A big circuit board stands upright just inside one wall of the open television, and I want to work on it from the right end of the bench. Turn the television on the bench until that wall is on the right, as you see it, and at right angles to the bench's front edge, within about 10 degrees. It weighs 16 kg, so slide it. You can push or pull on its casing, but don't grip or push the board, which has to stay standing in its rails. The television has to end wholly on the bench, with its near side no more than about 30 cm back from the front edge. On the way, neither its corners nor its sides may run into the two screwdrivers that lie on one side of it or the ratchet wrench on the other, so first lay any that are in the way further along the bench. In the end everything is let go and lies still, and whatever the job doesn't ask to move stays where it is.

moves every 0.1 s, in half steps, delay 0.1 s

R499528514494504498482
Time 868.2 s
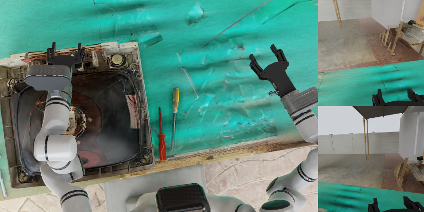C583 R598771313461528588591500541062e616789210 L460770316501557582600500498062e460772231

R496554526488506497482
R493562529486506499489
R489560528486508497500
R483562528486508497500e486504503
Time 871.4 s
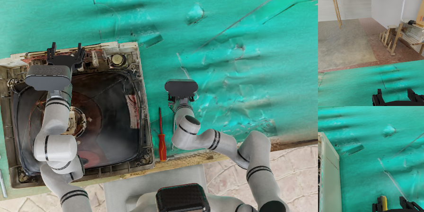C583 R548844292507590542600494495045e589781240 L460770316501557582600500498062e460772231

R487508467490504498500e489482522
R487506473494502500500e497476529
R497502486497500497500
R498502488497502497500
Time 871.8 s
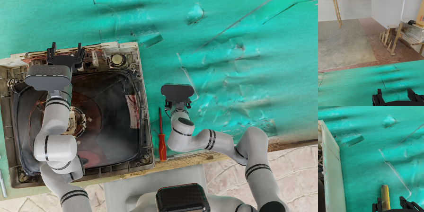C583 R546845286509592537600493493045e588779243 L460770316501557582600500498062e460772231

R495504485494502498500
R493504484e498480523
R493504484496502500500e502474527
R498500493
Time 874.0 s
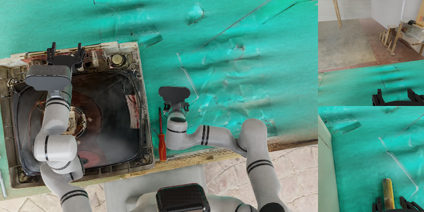C583 R546858284512594533599491491045e588773248 L460770316501557582600500498062e460772231

hold
hold
R500502500500498500460
R500500500500498500460
R500500500500500500469
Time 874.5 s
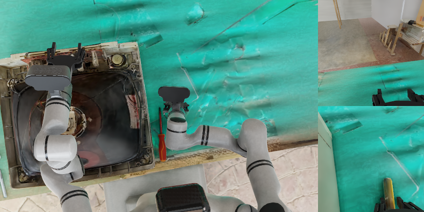C583 R546858284511594533599491492021e588773248 L460770316501557582600500498062e460772231

R502500501500500500480
R502500501500500500480
R500500500500500500480
R504462501
R507424503
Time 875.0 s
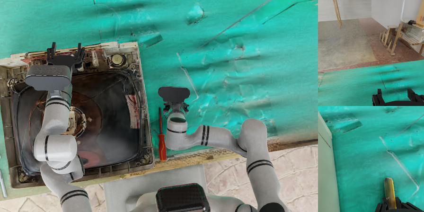C583 R546856283511594533599491493021e590772249 L460770316501557582600500498062e460772231

R538420513502498501490
R568434514500496500490
R586466517499498497490
R581490517
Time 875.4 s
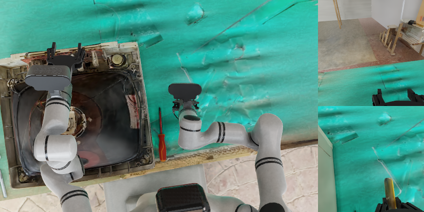C583 R556842286510594534600491496021e599768252 L460770316501557582600500498062e460772231

R577500513500498500490
R550500509
R551500507500500500490
R559500508500496500490
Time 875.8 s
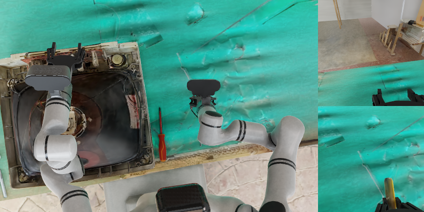C583 R568842288509594534600492498021e612766250 L460770316501557582600500498062e460772231

R578500514501498498490
R550500509
R551500507500498500490
R556500509
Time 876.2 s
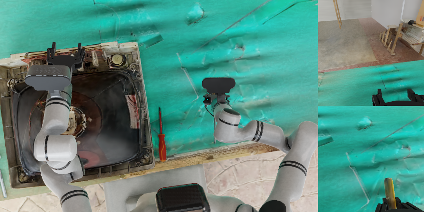C583 R579842290508594534600491502021e623763245 L460770316501557582600500498062e460772231

R578500514500500500490e557488460
R550498509e536496469
R552502503498500499490
R557500508499496502490
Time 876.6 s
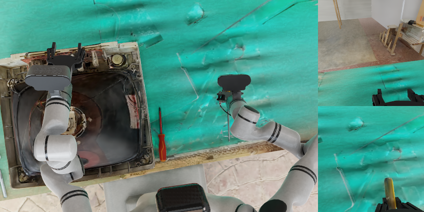C583 R591842292507594534600491504021e632760239 L460770316501557582600500498062e460772231

R577500513500498500490
R553500508
R551500507
R558500510500496500490
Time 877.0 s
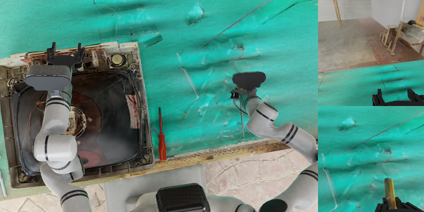C583 R603842294506594534599491506021e639756234 L460770316501557582600500498062e460772231

R577500511
R549498506500500500490e519492473
R548498508499498502490e517494472
R557502508
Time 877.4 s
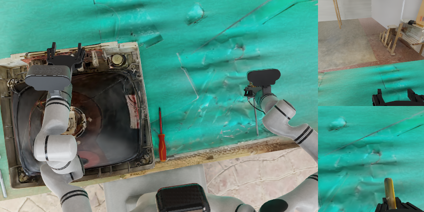C583 R615842296505594534599491509021e644753229 L460770316501557582600500498062e460772231

R576500509500500500490
R546498508
R548498508502500501490
R558500512501496503490
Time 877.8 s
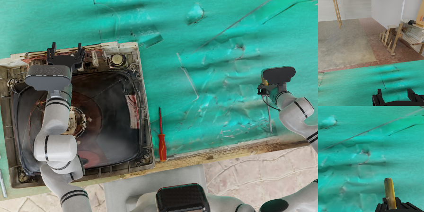C583 R626842298505594535599491511021e647750225 L460770316501557582600500498062e460772231

R577500511500498500490
R544498509
R544496509
R555498513502496501490
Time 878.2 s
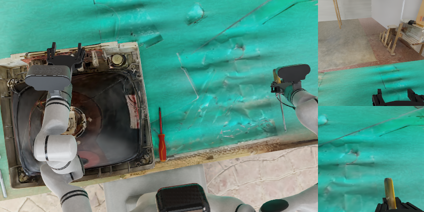C583 R638842300504594535599491514021e648748223 L460770316501557582600500498062e460772231

R564498512
R544498509
R529508507499500502490
R523516507
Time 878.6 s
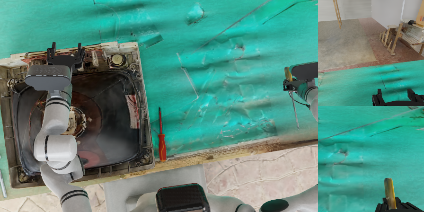C583 R650843301505594534598489515021e648748222 L460770316501557582600500498062e460772231

R510518506
R506514507
R504510506
R504510506501498503490
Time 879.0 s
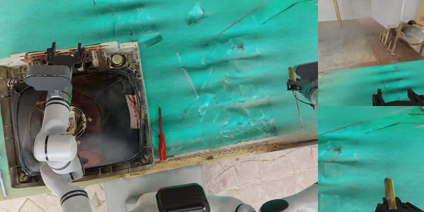C583 R653846302504594534598490515021e647750223 L460770316501557582600500498062e460772231

R504510506e494516500
R504510506
R506512502
R502506501
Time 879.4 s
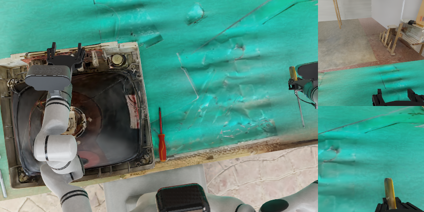C583 R655848302504594534598490516021e646752224 L460770316501557582600500498062e460772231

R494500504
R494500504
R496500505
R497500503
R497500503
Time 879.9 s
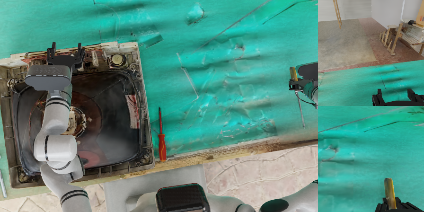C583 R655848302503594534598491516021e646752224 L460770316501557582600500498062e460772231

R497500503
hold
hold
hold
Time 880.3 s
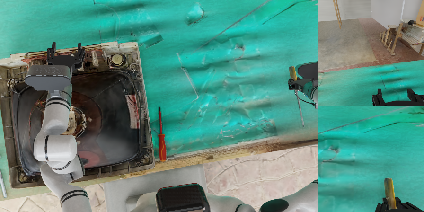C583 R655848303503594535598491516021e646753224 L460770316501557582600500498062e460772231

hold
R501514498
R501528496
R498532493
R498526493
R500520496501500498490
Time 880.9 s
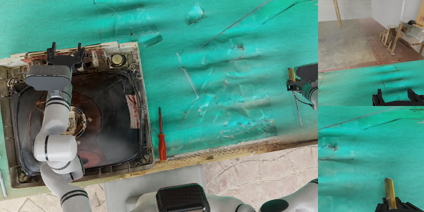C583 R655853302503594535598491515021e645755224 L460770316501557582600500498062e460772231

R501512496
R502512494
R503514497
R501518496
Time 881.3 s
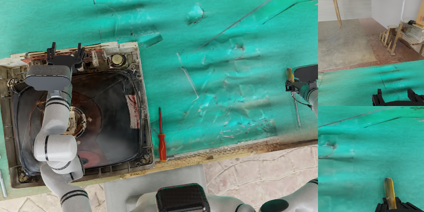C583 R655856302504593535598490515021e644757224 L460770316501557582600500498062e460772231

R498516499
R499510497500500500524
R499504497500500500524
R501502498498500499520
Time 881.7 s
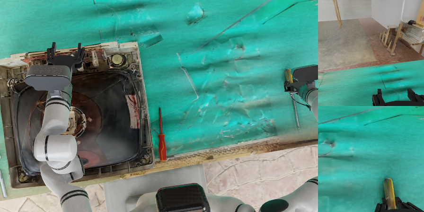C583 R655858302504593536598490515040e643758225 L460770316501557582600500498062e460772231

hold
hold
R500502494
R500502496
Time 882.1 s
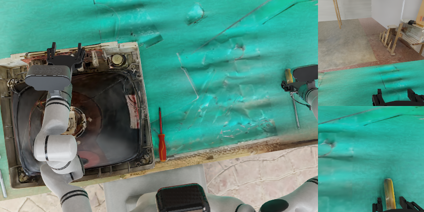C583 R655858302504593535598491515044e643758225 L460770316501557582600500498062e460772231

R503502497
hold
hold
hold
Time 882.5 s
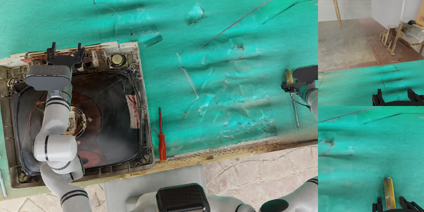C583 R655858302504594535598490515044e644756224 L460770316501557582600500498062e460772231

hold
R498462499
R498422499
R505404498
R495410490500502500500
R471440480497502501500
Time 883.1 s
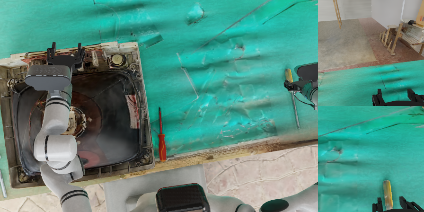C583 R651842301502594535598492515044e648749222 L460770316501557582600500498062e460772231

R456464476495502502500
R449478471495500502500
R449486471495500502500
R445496470495500502500
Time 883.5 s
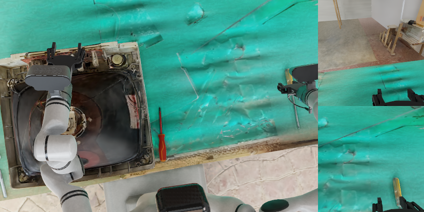C583 R640836296500595532599495514044e650744220 L460770316501557582600500498062e460772231

R441500470495502502500e498512495
R465500480e498514495
R461502480497500503500
R448500475497502503500
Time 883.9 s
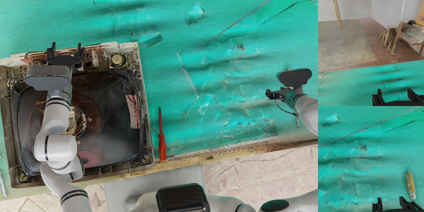C583 R630836291499596529599497513044e650745219 L460770316501557582600500498062e460772231

R433500474496500505500
R459500484
R459500484497500503500
R445500476495500502500
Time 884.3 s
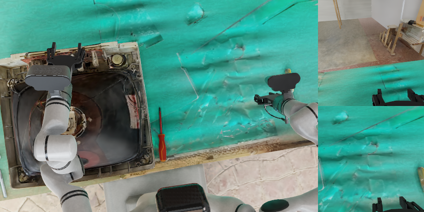C583 R619836286497596526599500512044e649746220 L460770316501557582600500498062e460772231

R431500473496498505500
R459500484
R460500482497500503500
R445500476495502502500
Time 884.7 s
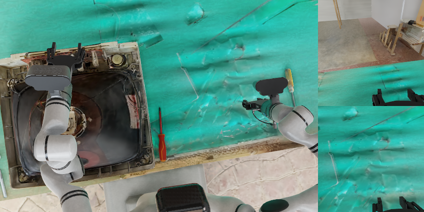C583 R609836281494597523599503512044e648749223 L460770316501557582600500498062e460772231

R429500474496500505500e479534522
R456500485e485526511
R455500484497500503500
R444500478497502503500
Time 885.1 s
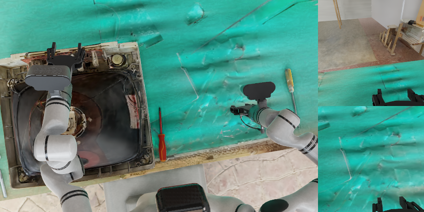C583 R598836276493598521599505511044e645753227 L460770316501557582600500498062e460772231

R429498474496498505500
R457500483
R455500484499500504500
R443500475496502505500
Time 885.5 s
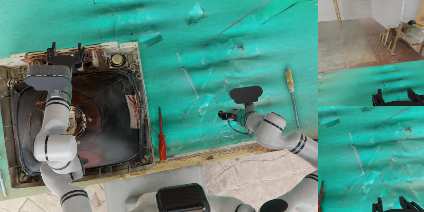C583 R587836272490598518599508510044e640757231 L460770316501557582600500498062e460772231

R427498471495498507500
R455498484
R455500484497500503496e468528515
R444500478495502502500e457534522
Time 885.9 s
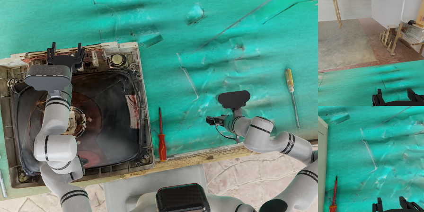C583 R576836267488598515599511509043e634761236 L460770316501557582600500498062e460772231

R426498471495500507500
R453500482
R455500482497500503500
R442500477497502503500
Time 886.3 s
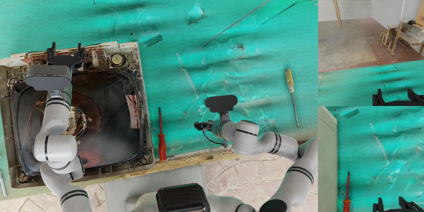C583 R565836263485598513599514508041e626766240 L460770316501557582600500498062e460772231

R427498471496498505500
R453498482
R455500482496500505500
R445502476496502505500
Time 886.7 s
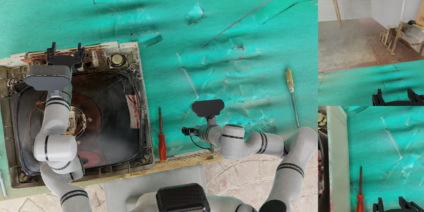C583 R554836258483598510598517507041e617770244 L460770316501557582600500498062e460772231

R430500470496500505500
R452500481
R458510486497500503500
R458520486
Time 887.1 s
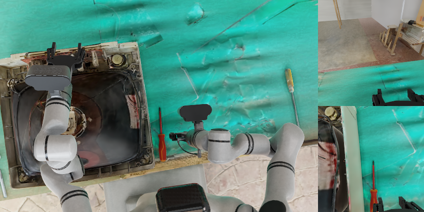C583 R544837254481598508598519506041e609773245 L460770316501557582600500498062e460772231

R455518482499500504500e463524490
R467512487e474518490
R480516492
R484518496
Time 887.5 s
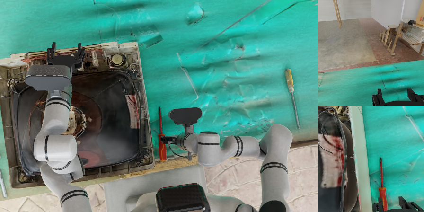C583 R537841251479598507598520506041e604776244 L460770316501557582600500498062e460772231

R486518497497500501500
R488514497
R493512497
R493512497
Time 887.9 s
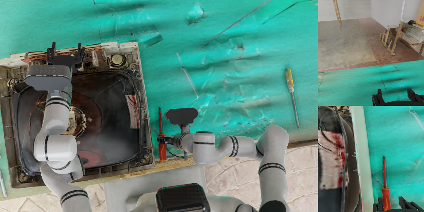C583 R535844251479598506598521506041e602777243 L460770316501557582600500498062e460772231

R492514499
R492514499
R494508498
Re504494506
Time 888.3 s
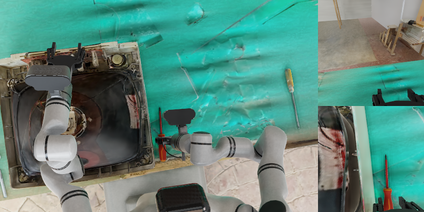C583 R533846250479598506598521506041e601777243 L460770316501557582600500498062e460772231

Re504492506
hold
hold
hold
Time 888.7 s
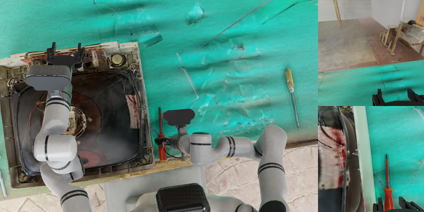C583 R533846250479598506598521506041e602777243 L460770316501557582600500498062e460772231

R502520501500502500495
R500536500500502500495
R501532498
R495524496
R496524499
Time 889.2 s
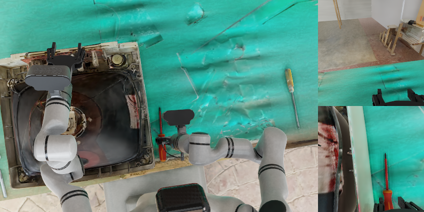C583 R533852250479598506598521505036e602778242 L460770316501557582600500498062e460772231

R496520499
R498512499
R497512497e504494506
R497514497e503492508
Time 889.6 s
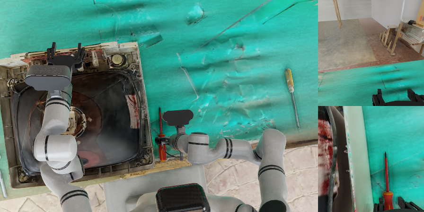C583 R533856250479598506598521505036e603779241 L460770316501557582600500498062e460772231

R501512503
R501514503
R500512500
R500504500
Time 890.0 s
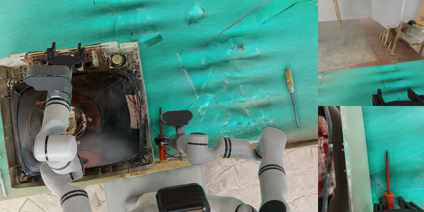C583 R533858250479598506598521505036e603779241 L460770316501557582600500498062e460772231

hold
hold
hold
R498500499499500502464
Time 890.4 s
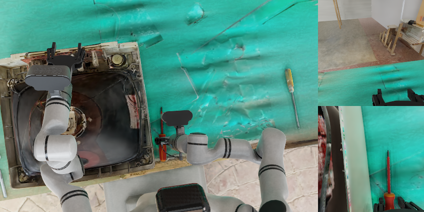C583 R533859250479598506598521505036e603779241 L460770316501557582600500498062e460772231

R498500499499500502464
R500500500500500500473
R500500500500500500473
R500500500500500500472
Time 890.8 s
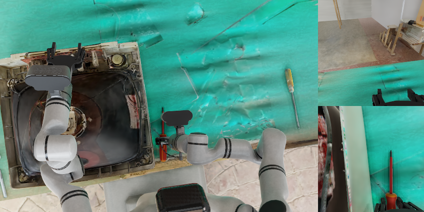C583 R533858250479598506598521506028e604778242 L460770316501557582600500498062e460772231

R508462501
R516426502
R542424514501500496490
R568438518
R578466520502498494490
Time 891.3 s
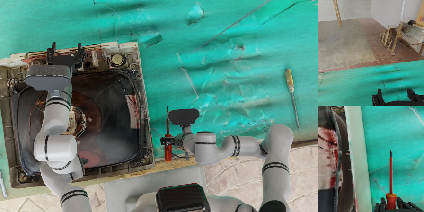C583 R540844251479598506598521506028e609774244 L460770316501557582600500498062e460772231

R578492520502498494490
R577500517
R549498513499502497490e538496480
R549500511500500496490e531496480
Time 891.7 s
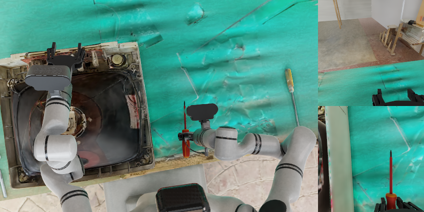C583 R554842255482598506598517507028e621769242 L460770316501557582600500498062e460772231

R558500512
R575502517500500496490
R549502511
R548502510501502496490
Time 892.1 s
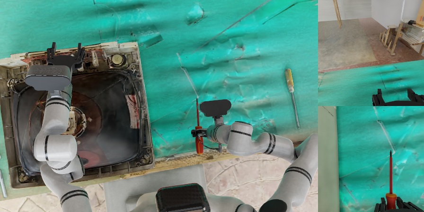C583 R565843257484599506598515509028e629766237 L460770316501557582600500498062e460772231

R559500515501500496490
R574500519
R549500511
R552502510500500496490
